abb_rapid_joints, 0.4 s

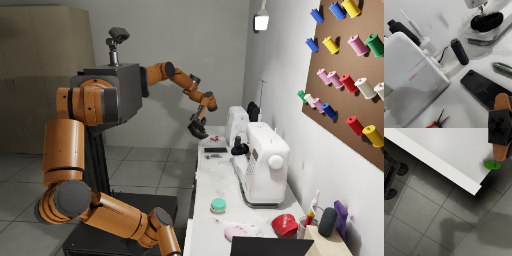R joints 90 -54 59 64 -34 -84 -63, 435 -876 38, -3 2 -100, 15 99 2, 64, tips -95 -71 152, -112 -136 154, -89 -155 152, -38 -90 42, -19 -109 34. L joints -106 -37 -66 97 -120 -67 -45, 392 262 125, 67 3 -74, 5 -100 0, 44, tips -97 76 147, -100 121 152, -75 138 149, -37 91 42, -19 109 34. Camera 456 -1215 715, -10 93 -34, 99 10 0
T_ROB_R: MoveAbsJ [90.0,-53.5,59.5,64.4,-33.9,-84.1,-63.4], vmax, fine, tool0;
T_ROB_R: g_MoveTo 64.0;
T_ROB_R: Set_thumb [-94.7,-70.6,151.8];
T_ROB_R: Set_index [-112.2,-135.9,154.3];
T_ROB_R: Set_middle [-88.7,-155.3,152.1];
T_ROB_R: Set_ring [-37.6,-90.4,41.6];
T_ROB_R: Set_little [-19.0,-109.0,34.3];
T_ROB_L: MoveAbsJ [-105.6,-37.3,-66.3,96.6,-120.3,-66.6,-45.1], vmax, fine, tool0;
T_ROB_L: g_MoveTo 43.8;
T_ROB_L: Set_thumb [-97.0,76.1,147.1];
T_ROB_L: Set_index [-100.0,121.1,151.7];
T_ROB_L: Set_middle [-75.4,137.7,148.8];
T_ROB_L: Set_ring [-37.1,90.7,42.0];
T_ROB_L: Set_little [-18.9,109.3,33.8];

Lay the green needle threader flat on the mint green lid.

T_ROB_R: MoveAbsJ [77.1,-46.6,68.2,68.2,-30.8,-61.6,-53.4], vmax, fine, tool0;
T_ROB_R: g_MoveTo 56.8;
T_ROB_R: Set_thumb [-94.9,-72.2,150.5];
T_ROB_R: Set_index [-107.8,-130.5,153.9];
T_ROB_R: Set_middle [-83.6,-148.7,151.8];
T_ROB_R: Set_ring [-37.8,-90.7,41.6];
T_ROB_R: Set_little [-18.9,-109.1,34.8];
T_ROB_L: g_MoveTo 43.4;
T_ROB_L: Set_thumb [-97.4,76.7,146.6];
T_ROB_L: Set_index [-100.4,121.7,151.9];
T_ROB_L: Set_middle [-75.8,138.3,148.9];
T_ROB_L: Set_ring [-36.9,90.7,42.7];
T_ROB_L: Set_little [-19.0,109.4,33.7];
